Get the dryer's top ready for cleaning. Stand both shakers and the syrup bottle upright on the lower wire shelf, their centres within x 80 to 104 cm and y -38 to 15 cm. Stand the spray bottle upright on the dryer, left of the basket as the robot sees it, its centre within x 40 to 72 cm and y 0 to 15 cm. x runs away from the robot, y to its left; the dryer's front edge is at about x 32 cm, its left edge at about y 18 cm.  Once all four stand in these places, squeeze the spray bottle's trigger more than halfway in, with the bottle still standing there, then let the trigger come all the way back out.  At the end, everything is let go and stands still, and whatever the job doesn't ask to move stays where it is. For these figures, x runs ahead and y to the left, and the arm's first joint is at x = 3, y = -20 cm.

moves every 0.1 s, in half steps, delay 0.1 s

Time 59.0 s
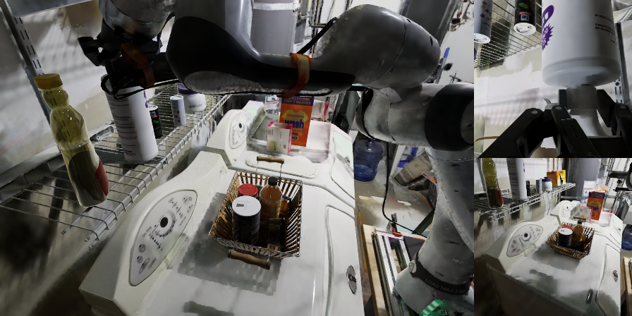C533 R436530380449556565422500438032e578545351

hold
hold
hold
hold
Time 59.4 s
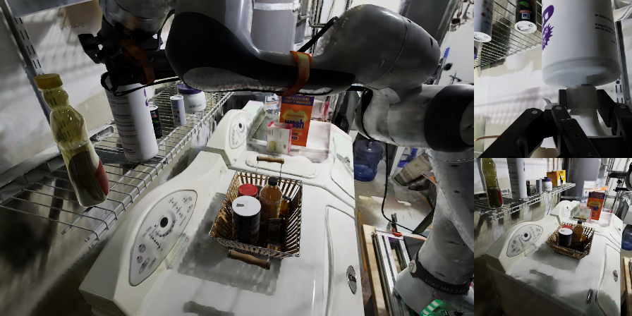C533 R436529380449556565421500438032e578545350

hold
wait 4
R509490497
R515482494
R539468482
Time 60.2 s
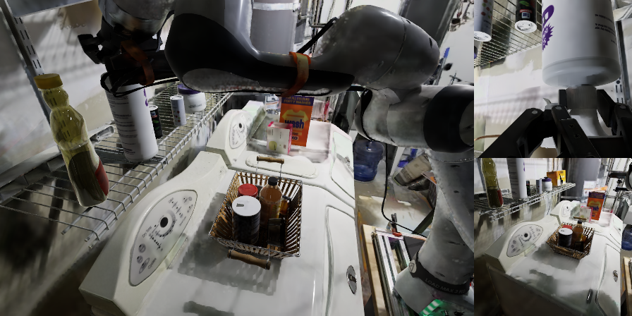C533 R436529380449556565421500438032e578545350

R563454469
R592456451
R614466438
R631484424
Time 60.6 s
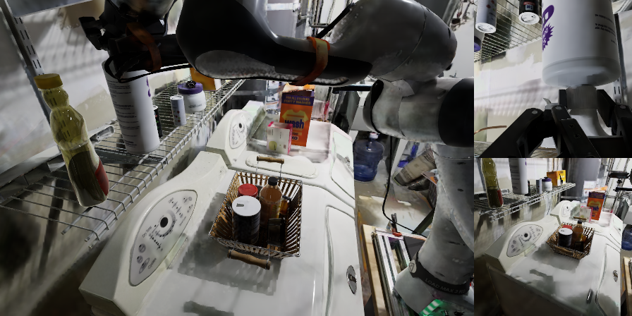C533 R443520375447555564423499437032e585539349

R642502418499506496490
R634524417501508496490
R621544421501510496490
R599570430501510496490
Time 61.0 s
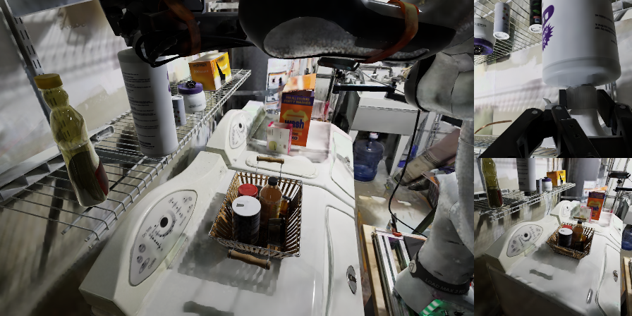C533 R457516362446556564423499436032e598530347

R582588437500510498490
R559616440500510498490
R543636440498510500490
R523656441498508502490
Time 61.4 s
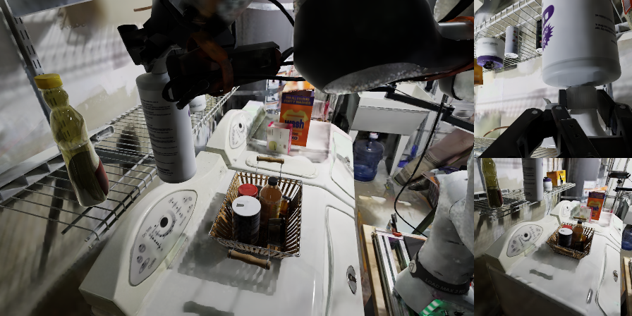C533 R466526350449556566421501438032e609525343

R507668442498508502490
R495672451500506502490
R486672456501506504490
R480672461501506504490
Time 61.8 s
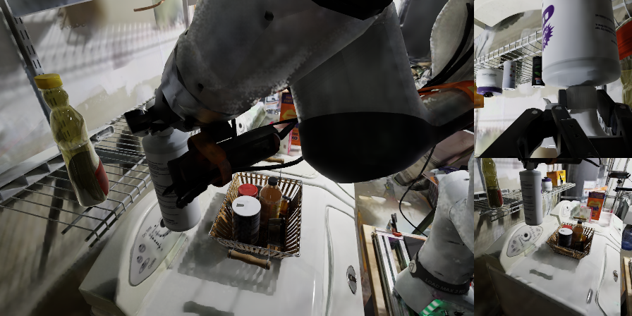C533 R466552339452557567420502441032e608526342

R477674464499504504490
R476674468
R478672472499504504490
R485660482499504504490
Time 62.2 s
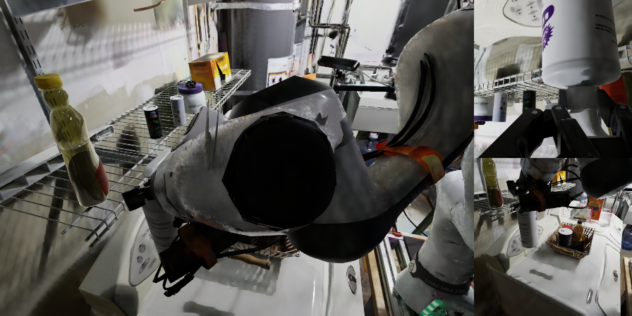C533 R461578333453557568419502441032e600529342

R490650488499504504490
R496624497
R502600502
R507568507
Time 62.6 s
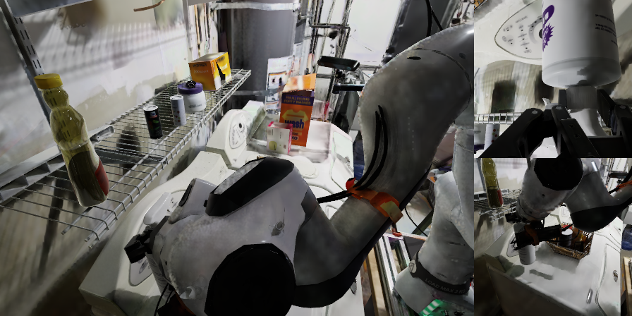C533 R459600331453557568419502442032e593533343

R511546508
R513522508
R513510508
R513504506
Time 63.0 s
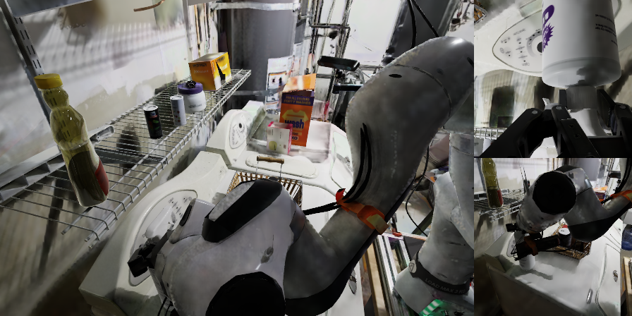C533 R458605331453557568418502442032e590535343

R515504508
R515504508
R515504508
R513502508
R513498508
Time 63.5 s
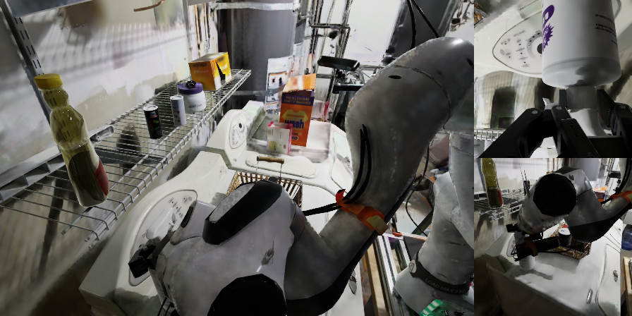C533 R458606331453557568418501443032e590535343

R511494506
R507492505
R506494503
hold
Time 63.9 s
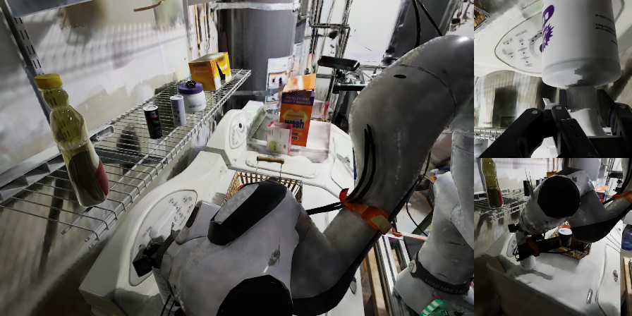C533 R460605331453556568418501443032e592534343

hold
R498504502
R498504500
R498504500
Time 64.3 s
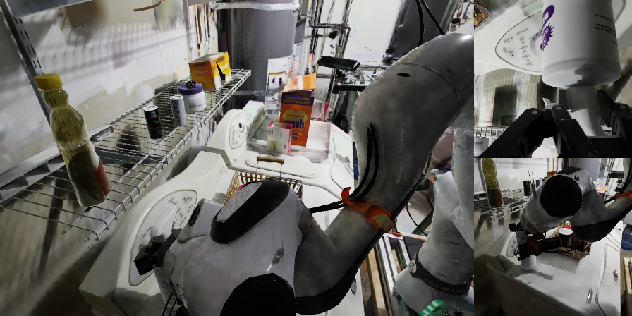C533 R460605332453555568418501443032e592533343

R498504498
R499504496
R499504496
R498510498
R498516498
R498518498
R498522498
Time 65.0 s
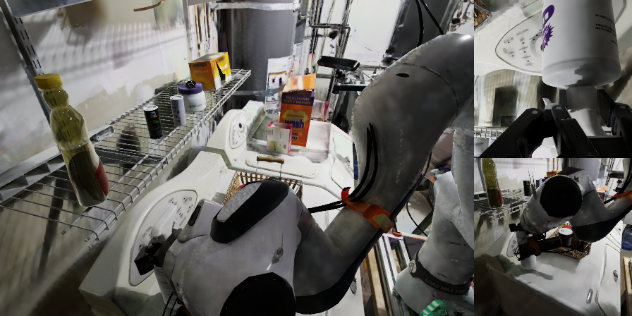C533 R460606332453556568418501443032e592533343

R496522497
R494520497
R494520499
R494520499
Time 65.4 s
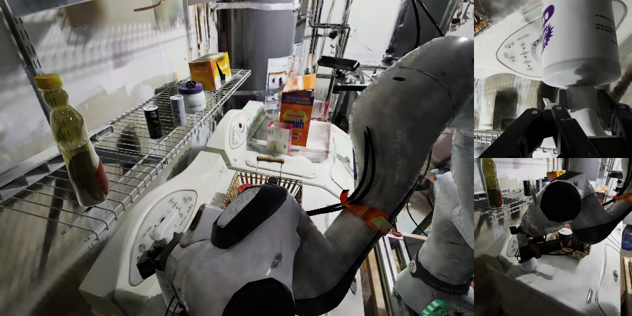C533 R461608332453556568418501443032e592534343

R492518499
R492522499
R494528499
R494530499
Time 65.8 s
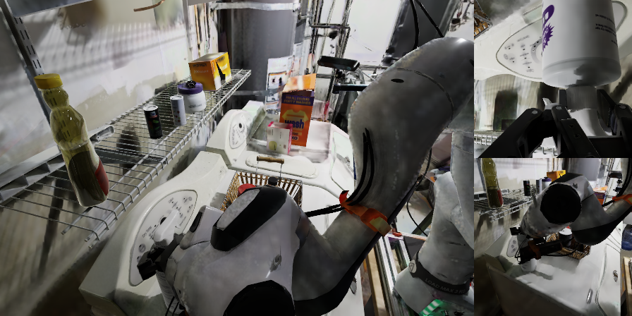C533 R461609332453556568418500443032e592534343

R494536499
R494540497
R494542497
R494548497
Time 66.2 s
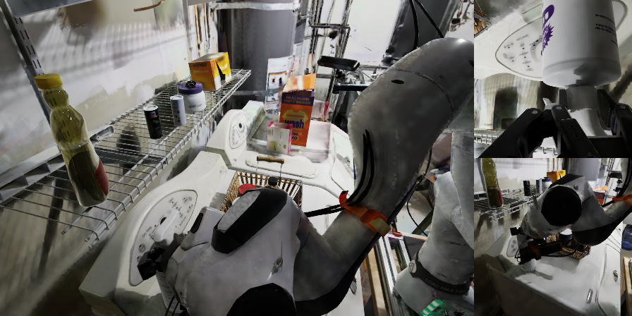C533 R461609332452555569418500443032e592534343

R500500500500500500490
hold
hold
hold
R500500500500500500540
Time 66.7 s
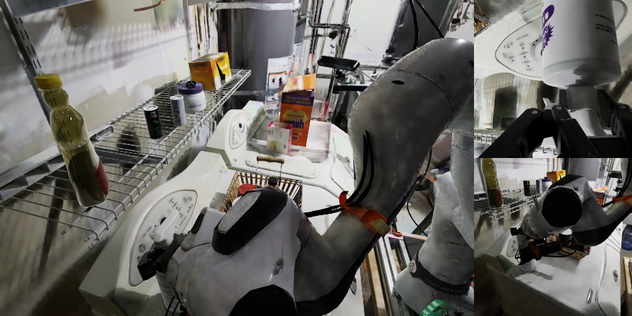C533 R461609332452555569418500443032e592534343

R500500500500500500540
R502500498500500500540
R503506496500500498540
R503514496498500498534
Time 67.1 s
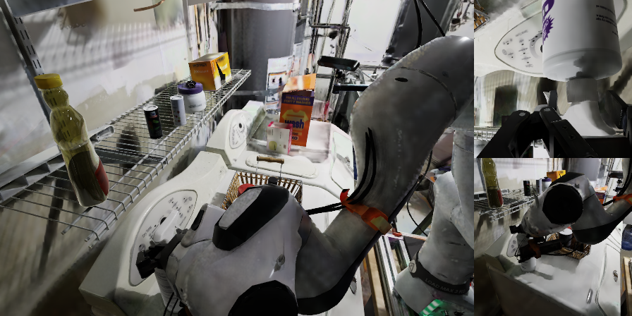C533 R460607332451554569418499443059e592533343

R502518498499500496524
R502518498499500496515
R502518498499500496505
R500514498
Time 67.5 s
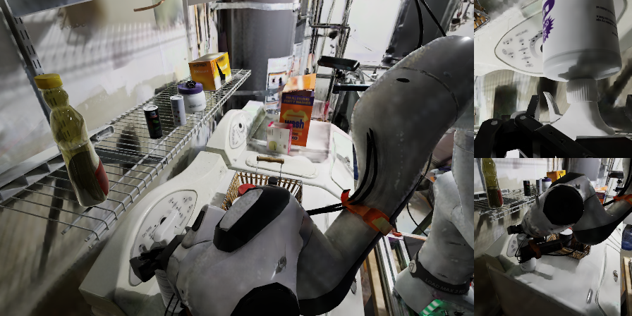C533 R461608332452554569418500443083e592533343

R500510498
R498504498
hold
hold
